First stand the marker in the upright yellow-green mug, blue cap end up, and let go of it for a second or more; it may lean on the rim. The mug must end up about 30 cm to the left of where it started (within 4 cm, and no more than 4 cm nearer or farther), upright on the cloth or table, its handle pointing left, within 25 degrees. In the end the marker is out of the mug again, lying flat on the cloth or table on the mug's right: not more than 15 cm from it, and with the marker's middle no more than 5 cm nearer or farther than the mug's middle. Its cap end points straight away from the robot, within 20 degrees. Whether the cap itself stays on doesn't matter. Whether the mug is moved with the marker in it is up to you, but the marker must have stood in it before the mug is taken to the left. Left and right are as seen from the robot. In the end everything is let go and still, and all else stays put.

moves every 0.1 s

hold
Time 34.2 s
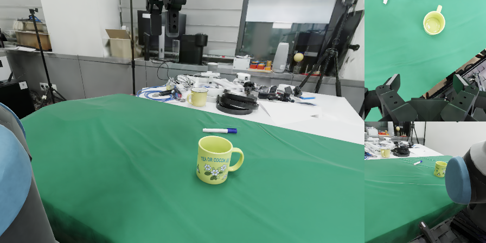C525 R492506351502600500540499409085

R502500502500498500500
R504500504500496501500
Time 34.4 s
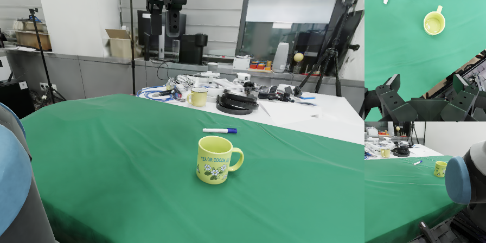C525 R492506352502600500542499409085

R506500507500493502500
R507500509500490502500
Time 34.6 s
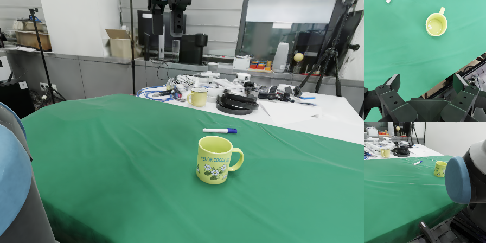C525 R493506353501600500546500411085

R509500511499488502500
R511500513499486503500
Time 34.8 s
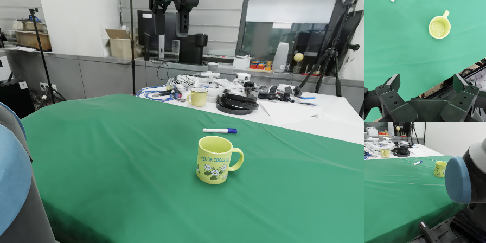C525 R495506355499600500553500415085

R513501515500484503500
R514502516500482504500
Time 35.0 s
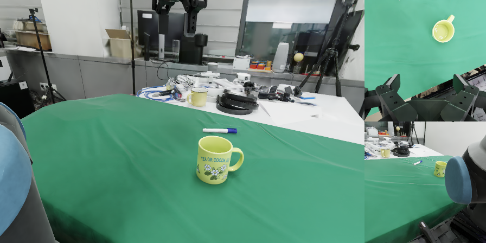C525 R497506358497600500561501421085

R516503518500481504500
R518504520500479505500
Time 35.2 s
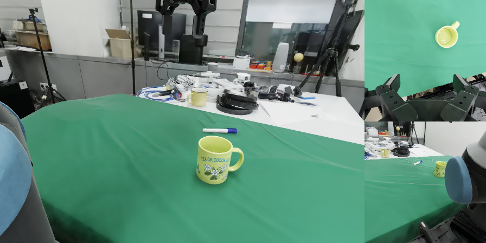C525 R500506362495600499571503429085

R520506522501477505500
R522507523502476505500
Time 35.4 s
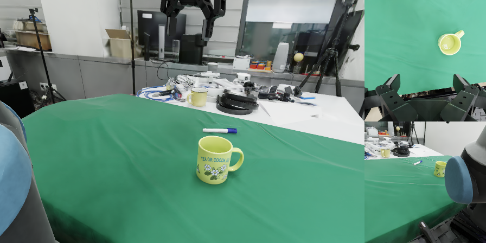C525 R504507366492600499580506441085

R523508524502475505500
R524510525502475505500
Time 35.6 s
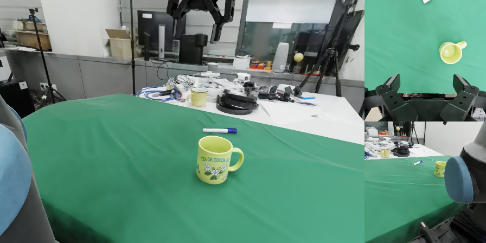C525 R508508371489599499589509454085

R525513526503473506500
R525515526504473506500
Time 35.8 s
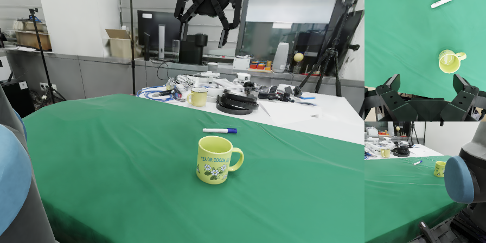C525 R513511376486599499595513470085

R526517527504472506500
R527519527504472506500
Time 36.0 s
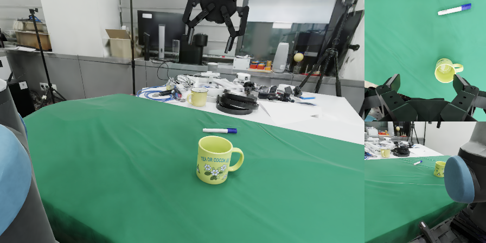C525 R518514381482598499598517488085

R528521528505471507500
R527524527506471507500
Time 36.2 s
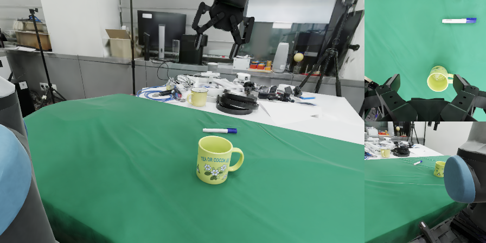C525 R523517386478598498597522507085

R526526527507471507500
R526528526507471506500
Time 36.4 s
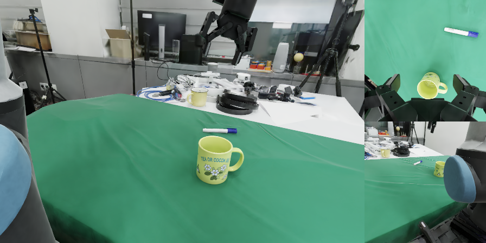C525 R526521390476597498595524521085

R526530526508472507500
R526532525508472506500
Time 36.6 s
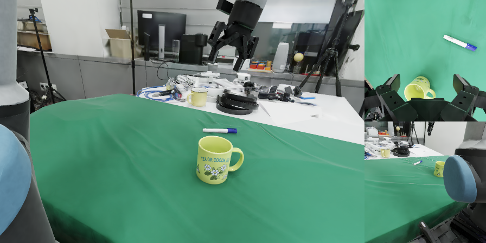C525 R531526395472596498588526540085

R525534524508473507500
R524535523509473506500
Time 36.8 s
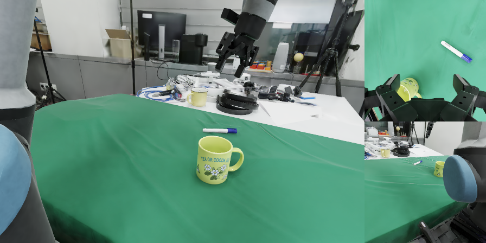C525 R537533401468595498576527559085

R522536522509474507500
R521536520510475506500
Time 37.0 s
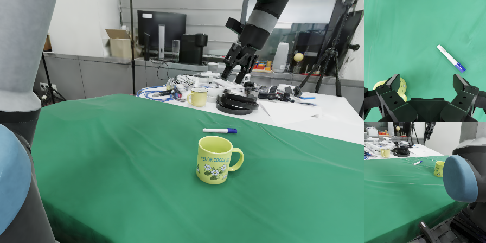C525 R541540405464593498564526573085

R520537519509476506500
R518537517510477505500
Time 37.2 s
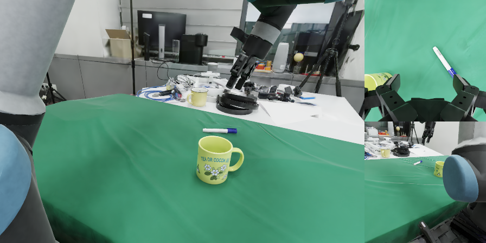C525 R544546409461592498551523583085

R517537516509478505500
R515536514510479505500
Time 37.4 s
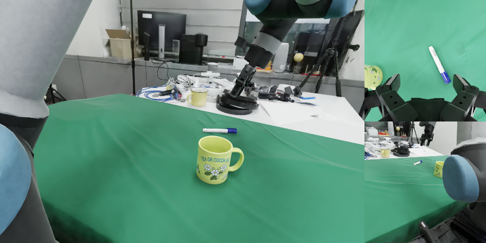C525 R547553412459591498538519591085

R514535513509481505500
R512533512509482505500
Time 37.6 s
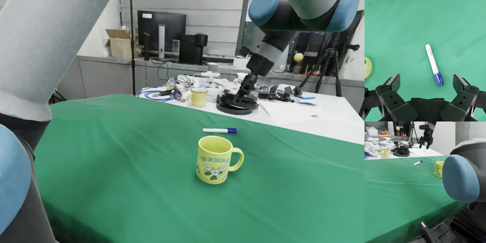C525 R549557414457590499529515595085

R511531510508484504500
R510529508507486504500
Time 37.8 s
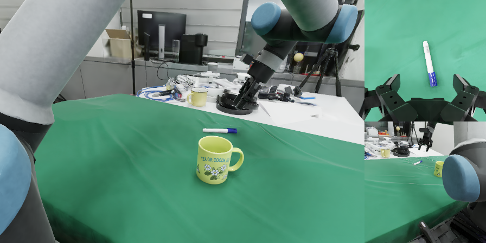C525 R551564416454589499516509598085

R508527507507488504500
R507524506506489503500
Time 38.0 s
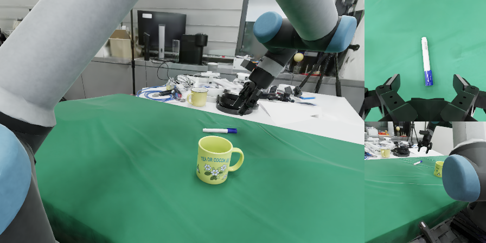C525 R552568418453588499510506599085

R505520504505490503500
R505516503504493502500
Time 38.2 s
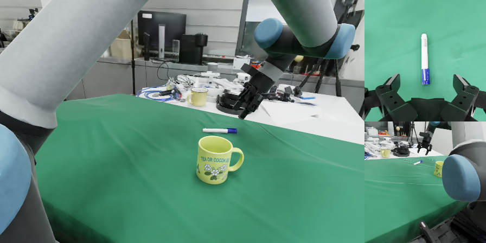C525 R554572419451587499502502600085

R503513502503495502500
R502509501502497501500
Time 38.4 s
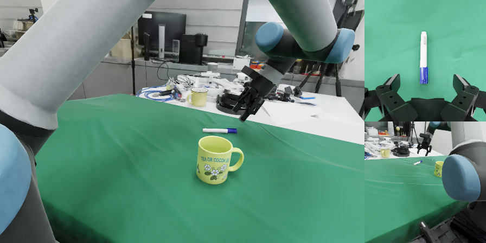C525 R554574419451587499499500600085

R501505499
R500502499
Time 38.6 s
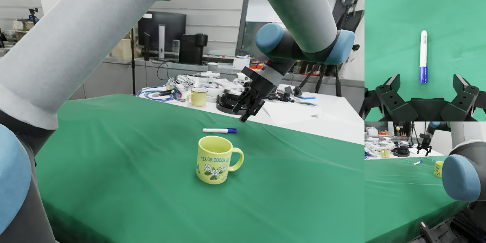C525 R554574420451587499498500600085

R500501499
R500502499
R500502499
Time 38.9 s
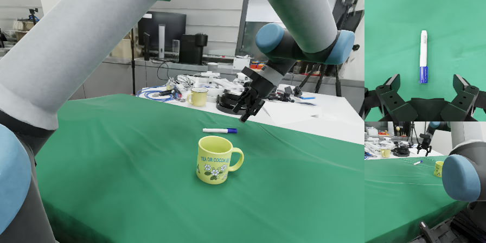C525 R554574420451587499498500600085

hold
hold
hold
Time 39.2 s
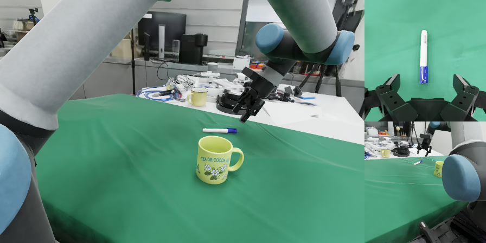C525 R554575419450587499498500600085

R499506498500501500460
R498512496500501500460
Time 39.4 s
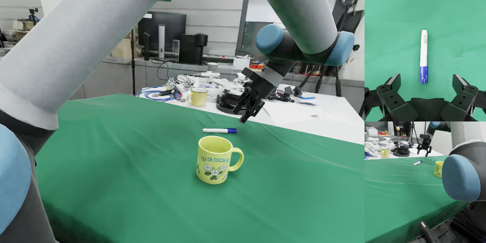C525 R554575419450587499498500600083

R497516496500501500460
R497515496499501500474
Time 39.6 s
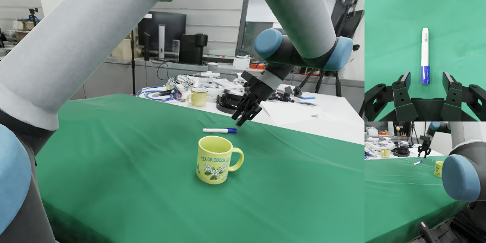C525 R554578418451587500499500600048

R497515496499501500490
R498511497
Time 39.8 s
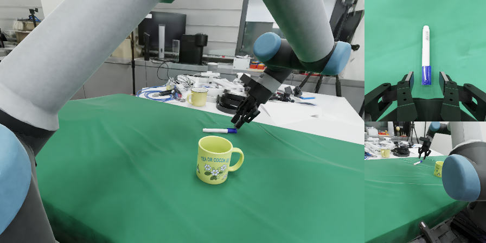C525 R553581418451587499499500600042

R498510498
R498510499
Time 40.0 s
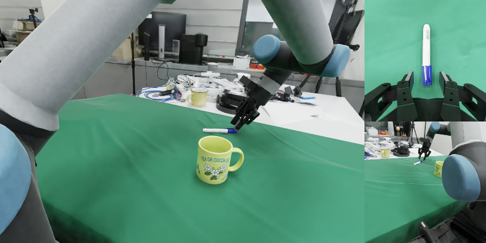C525 R553582418451587499499500600042

R497511499
R497510500
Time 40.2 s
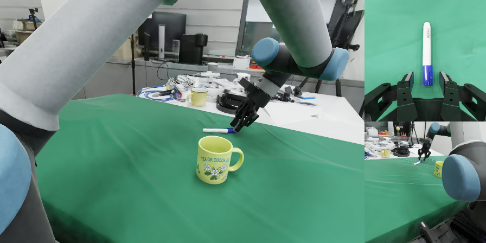C525 R553584417451587500499500600042

R498509500
R498508500
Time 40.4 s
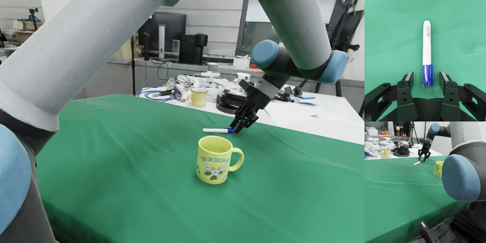C525 R553585417451587500499500600042

R498505500500500500460
R498502500500500500460
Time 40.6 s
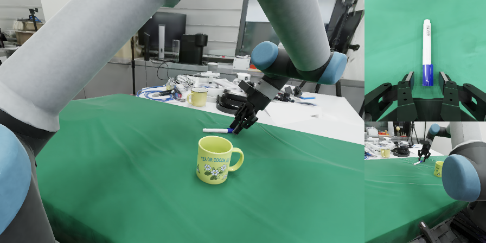C525 R553586417451587500499500600033

R498500500500500500460
R498500500500500500475
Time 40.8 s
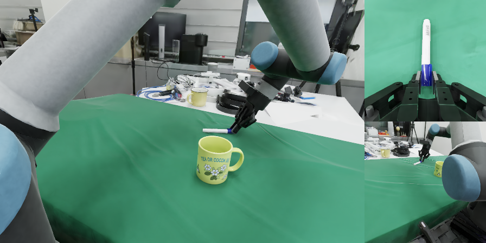C525 R553586417451587500499500600016

R498499500500500500484
R499498501500500500484
